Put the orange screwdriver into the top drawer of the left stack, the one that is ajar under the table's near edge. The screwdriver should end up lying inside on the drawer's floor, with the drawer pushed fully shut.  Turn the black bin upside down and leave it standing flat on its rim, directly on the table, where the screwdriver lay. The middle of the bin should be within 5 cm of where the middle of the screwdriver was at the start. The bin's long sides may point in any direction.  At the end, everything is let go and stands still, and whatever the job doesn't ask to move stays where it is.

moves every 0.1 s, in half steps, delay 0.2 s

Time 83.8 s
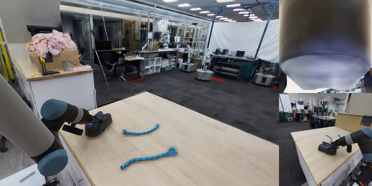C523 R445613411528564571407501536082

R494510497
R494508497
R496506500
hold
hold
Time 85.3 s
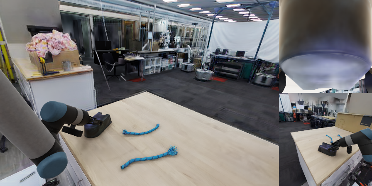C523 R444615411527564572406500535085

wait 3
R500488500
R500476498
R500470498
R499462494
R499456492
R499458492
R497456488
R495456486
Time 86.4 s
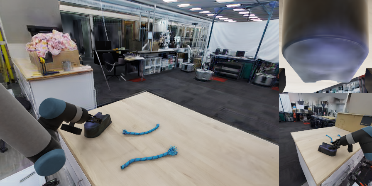C523 R444611410527564572406500535085

R495460486
R493460485
R493460483
R493462485
R495472488
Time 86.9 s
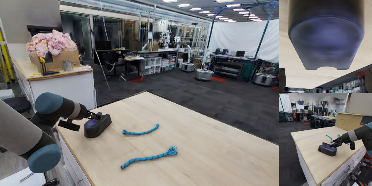C523 R444604408527564572406500535085

R497480492
R496488496
R498494498
hold
hold
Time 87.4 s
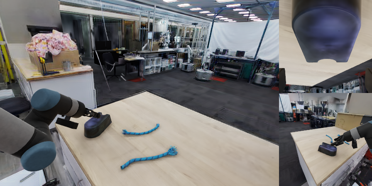C523 R443601406527564572406500535085

hold
hold
hold
hold
hold
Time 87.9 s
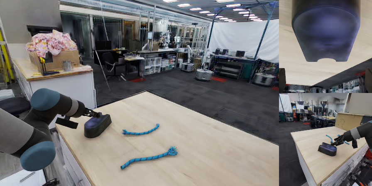C523 R443600406527564572406500535085

hold
hold
hold
hold
hold
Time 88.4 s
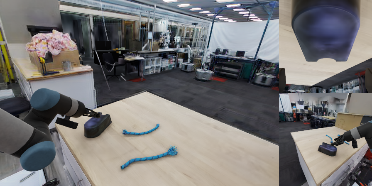C523 R443600406527564572406500535085

hold
hold
hold
hold
hold
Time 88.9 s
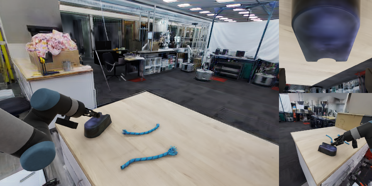C523 R443600406527564572406500535085

done
